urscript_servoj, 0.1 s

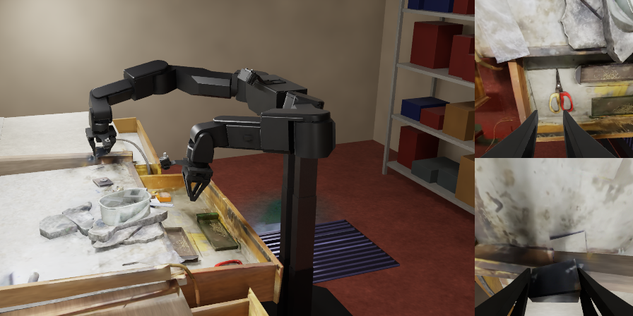R joints -94 31 108 -48 -62 76 63, 673 -321 76, 3 -27 -96, 100 8 0, 50. L joints 107 -67 -108 117 100 44 -71, 508 331 140, 20 -1 -98, -8 -100 0, 27. Torso joints 42. Base. Camera 876 1630 739, -34 -88 -34, -93 36 0
servoj([-1.6445, 0.5339, 1.8907, -0.8308, -1.0873, 1.3206, 1.1082]) # right
rq_move(127) # right
servoj([1.8612, -1.1659, -1.8882, 2.0441, 1.7370, 0.7689, -1.2438]) # left
rq_move(187) # left
set_torso([0.042])
set_base([0.000, 0.000, 0.0000])

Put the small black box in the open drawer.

servoj([-1.6445, 0.5287, 1.8908, -0.8330, -1.0873, 1.3206, 1.1082]) # right
rq_move(171) # right
rq_move(182) # left
